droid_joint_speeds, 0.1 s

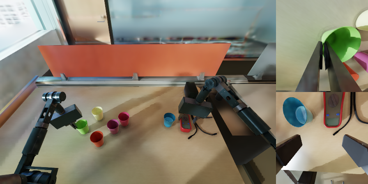R joints -48 66 56 -78 46 100 36, 581 -278 155, 3 13 -99, -17 -98 -13, 80. L joints -111 -93 92 -85 -6 102 -34, 574 416 87, 6 -13 -99, 49 -86 14, 3. Torso joints 140. Base. Camera 104 1 809, 74 2 -67, 1 -100 -1

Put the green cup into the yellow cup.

[0.00, 0.00, 0.00, 0.00, 0.00, 0.00, 0.00, 0.00, 0.00, 0.00, 0.00, 0.00, 0.00, 0.00, 0.00, 1.00, 0.000, 0.000, 0.000, 0.00]
